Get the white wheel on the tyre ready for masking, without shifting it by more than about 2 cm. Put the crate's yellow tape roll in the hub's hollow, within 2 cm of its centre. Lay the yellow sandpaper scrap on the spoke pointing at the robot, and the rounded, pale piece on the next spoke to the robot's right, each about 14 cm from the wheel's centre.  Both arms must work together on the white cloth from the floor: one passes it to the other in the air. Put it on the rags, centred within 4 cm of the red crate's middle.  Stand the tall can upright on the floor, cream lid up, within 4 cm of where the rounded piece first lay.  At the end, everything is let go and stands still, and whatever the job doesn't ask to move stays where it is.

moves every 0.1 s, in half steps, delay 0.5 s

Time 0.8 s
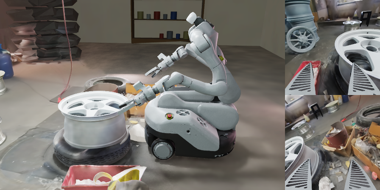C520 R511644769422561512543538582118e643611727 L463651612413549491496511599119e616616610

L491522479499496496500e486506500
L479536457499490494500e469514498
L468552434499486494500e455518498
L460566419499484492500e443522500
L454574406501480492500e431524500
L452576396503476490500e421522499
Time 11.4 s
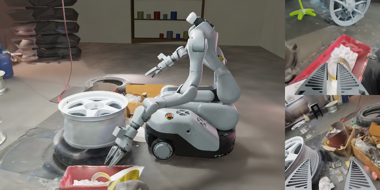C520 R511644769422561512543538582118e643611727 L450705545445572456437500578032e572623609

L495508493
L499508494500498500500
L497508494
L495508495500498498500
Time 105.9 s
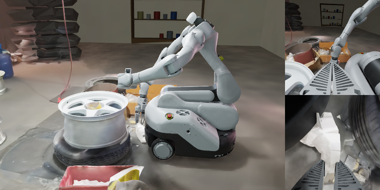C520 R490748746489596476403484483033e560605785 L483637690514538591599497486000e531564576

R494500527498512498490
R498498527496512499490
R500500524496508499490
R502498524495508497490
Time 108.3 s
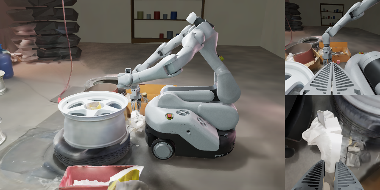C520 R486728767506596471401509512032e553598788 L483637690514538591599497486000e531564576

hold
hold
hold
hold
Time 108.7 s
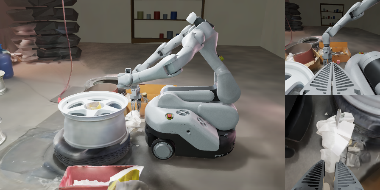C520 R486728767506596471401509512032e553598788 L483637690514538591599497486000e531564576

hold
hold
hold
hold
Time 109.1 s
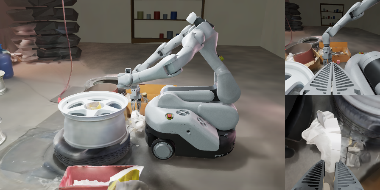C520 R486728767506596471401509512032e553598788 L483637690514538591599497486000e531564576

hold
hold
hold
hold
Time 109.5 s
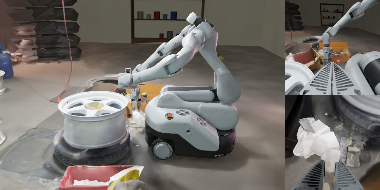C520 R486728767506596471401509512032e553598788 L483637690514538591599497486000e531564576

hold
hold
hold
hold
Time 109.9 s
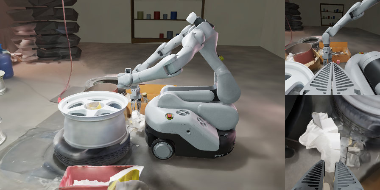C520 R486728767506596471401509512032e553598788 L483637690514538591599497486000e531564576

hold
hold
hold
hold
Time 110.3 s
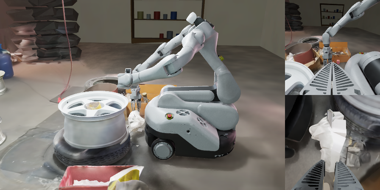C520 R486728767506596471401509512032e553598788 L483637690514538591599497486000e531564576

hold
hold
hold
hold
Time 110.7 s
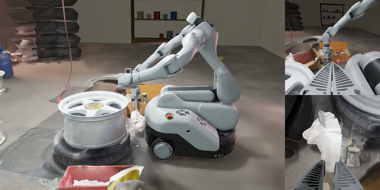C520 R486728767506596471401509512031e553598788 L483637690514538591599497486000e531564576

hold
hold
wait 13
R500500500500500500490
hold
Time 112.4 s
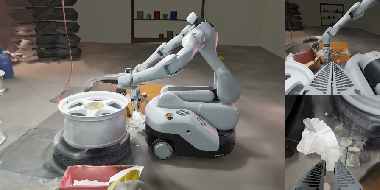C520 R486728767506596471401509512028e553598788 L483637690514538591599497486000e531564576

hold
hold
hold
hold
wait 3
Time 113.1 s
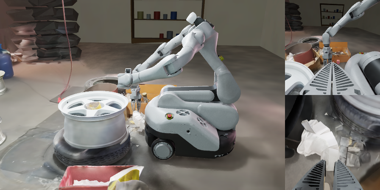C520 R486728767506596471401509512027e553598788 L483637690514538591599497486000e531564576

hold
hold
hold
hold
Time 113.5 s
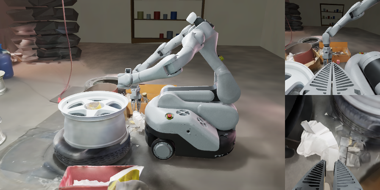C520 R486728767506596471401509512026e553598788 L483637690514538591599497486000e531564576

hold
hold
hold
hold
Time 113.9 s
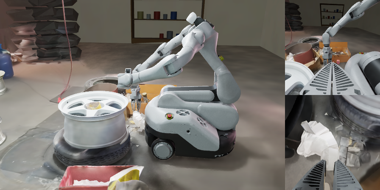C520 R486728767506596471401509512026e553598788 L483637690514538591599497486000e531564576

hold
hold
hold
hold
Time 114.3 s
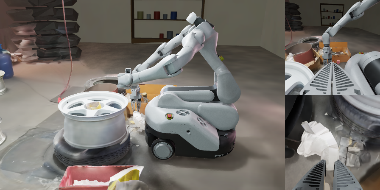C520 R486728767506596471401509512025e553598788 L483637690514538591599497486000e531564576

hold
hold
hold
hold
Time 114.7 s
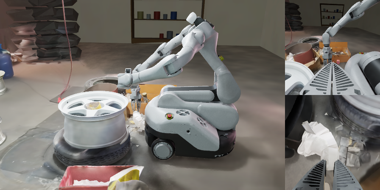C520 R486728767506596471401509512025e553598788 L483637690514538591599497486000e531564576

hold
hold
hold
hold
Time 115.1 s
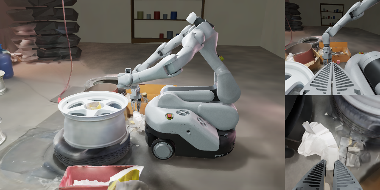C520 R486728767506596471401509512024e553598788 L483637690514538591599497486000e531564576

hold
hold
hold
hold
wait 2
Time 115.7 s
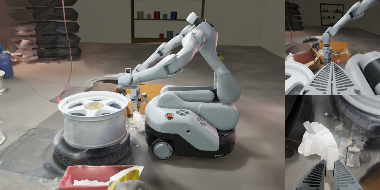C520 R486728767506596471401509512024e553598788 L483637690514538591599497486000e531564576

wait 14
R502510498498516502490
R503520493496530503490
R516528496496536501490
R518528495496536501490
R519530495496536501490
R519530495496536501490
R521530495494536501490
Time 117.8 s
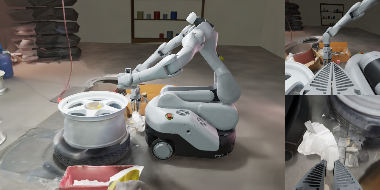C520 R484729766499595469404507525023e556598790 L483637690514538591599497486000e531564576

R521530495494536501490
R521532495496536501490
R521532493496536499490
R523534493496530499490
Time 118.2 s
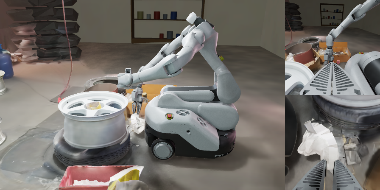C520 R485734763488594467413507550023e563600792 L483637690514538591599497486000e531564576

R521534495498524500490
R517528493498516500490
R515526492498508498490
R509526495
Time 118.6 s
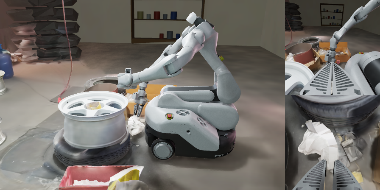C520 R487739762478592468429508570023e569603793 L483637690514538591599497486000e531564576

R505524493
R505522493
R507522495500502500490
R509522495
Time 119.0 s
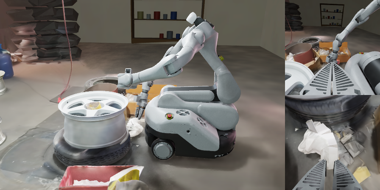C520 R489744761475592469436508577023e572606791 L483637690514538591599497486000e531564576

R508516497
R504512499
R506514499
R508516497
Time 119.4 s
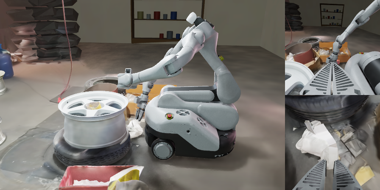C520 R489747760475592469437509577023e572608788 L483637690514538591599497486000e531564576

R508514497
R508514497
R508514499
R508514497
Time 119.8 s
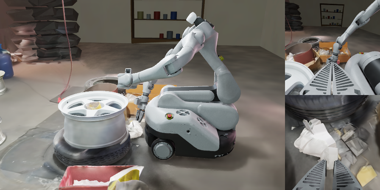C520 R489750760474592470438508578023e571610786 L483637690514538591599497486000e531564576

R510514497
R510512497
R510510499
R510510499
